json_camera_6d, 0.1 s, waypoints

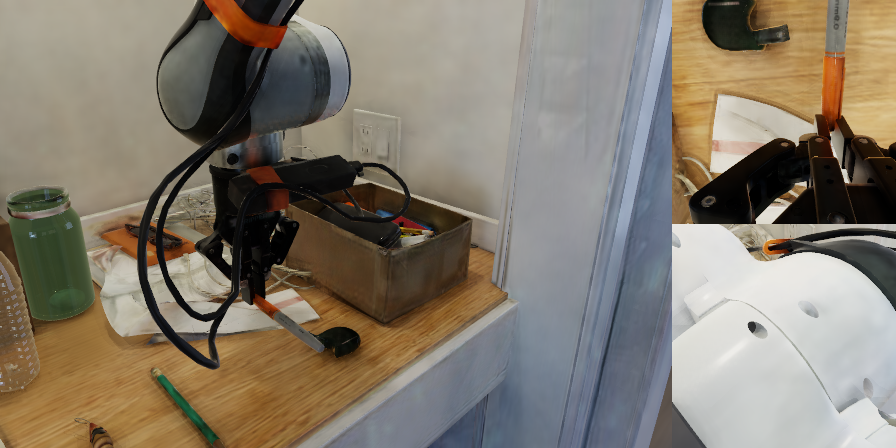R -103 85 688, 1 93 37, -76 24 -60, 10. Camera 424, 0 -92 -39
{"arm": {"position": [-0.103, 0.085, 0.688], "rotation": [0.646, 0.281, -0.710, -0.763, 0.245, -0.598], "gripper": 0.010}}

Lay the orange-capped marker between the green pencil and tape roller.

{"arm": {"position": [-0.119, 0.119, 0.674], "rotation": [0.643, 0.295, -0.706, -0.766, 0.245, -0.595], "gripper": 0.000}}
